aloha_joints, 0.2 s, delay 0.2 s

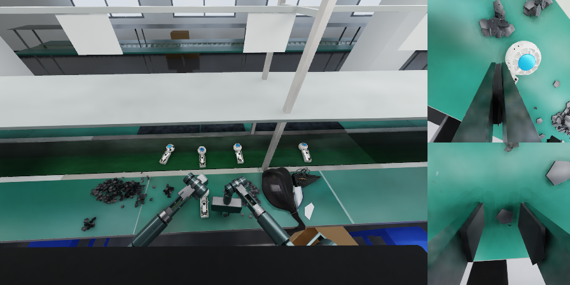R joints -83 102 62 -70 -7 83 36, 389 -64 23, -1 1 -100, -9 -100 -1, 33. L joints -88 -112 135 -86 27 90 -83, 463 98 116, 24 1 -97, 63 -76 15, 0. Torso joints 225. Base. Camera 106 -1 894, 69 0 -72, 0 -100 0
[-1.531, -1.955, 2.349, -1.496, 0.477, 1.568, -1.453, 0.00, -1.443, 1.788, 1.081, -1.230, -0.119, 1.448, 0.621, 0.41, 0.225, 0.000, 0.000, 0.000]

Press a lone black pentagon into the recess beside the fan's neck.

[-1.531, -1.955, 2.349, -1.496, 0.477, 1.568, -1.453, 0.00, -1.435, 1.779, 1.071, -1.221, -0.111, 1.441, 0.627, 0.41, 0.225, 0.000, 0.000, 0.000]
